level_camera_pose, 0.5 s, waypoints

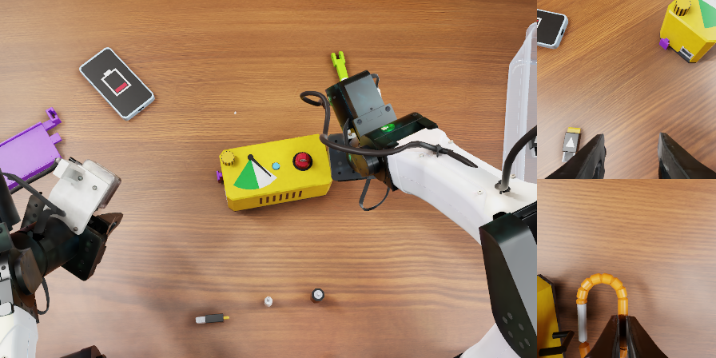R 147 869 323, 0 94 33, 100 -3 9, 5. L -202 754 201, 34 76 55, 85 0 -53, 30. Camera 906, 1 95 31, 100 -1 0
R537717331500594533600497509005 L450688300534576555585500447030

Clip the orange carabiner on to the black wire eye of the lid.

R537718329500595533600497509000
